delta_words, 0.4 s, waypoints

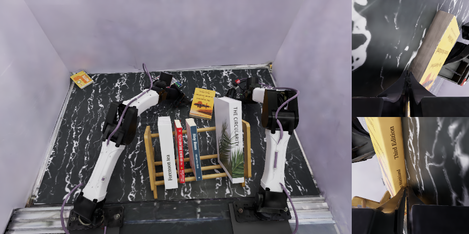R 189 821 616, -85 45 28, 42 89 -16, 0. L 55 819 647, 66 63 40, 55 -77 31, 0. Camera 830, -1 83 56, 100 2 0

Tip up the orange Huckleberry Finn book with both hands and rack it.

R left 16 up 33 away 2 tipaway 2 tipleft 5 open 15 L down 8 near 7 tipnear 1 tipleft 1
